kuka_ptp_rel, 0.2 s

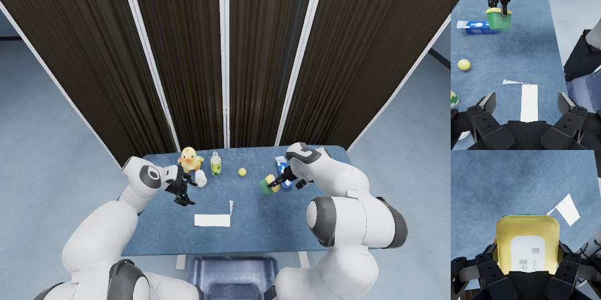R joints -22 11 13 -129 44 122 54, 513 -206 182, 0 63 -78, -67 57 47, 70. L joints -11 -22 22 -148 -39 114 73, 391 181 300, 1 -69 -72, -100 -2 1, 85. Camera -62 24 1168, 63 2 -77, 1 -100 -2

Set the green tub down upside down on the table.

R: PTP_REL {A1 -1.98, A2 1.58, A3 0.64, A4 0.21, A5 5.86, A6 -5.85, A7 -12.20}
R: GRIP(30.4)
L: PTP_REL {A1 -1.69, A2 5.86, A3 3.02, A4 1.75, A5 -8.50, A6 -4.57, A7 6.83}
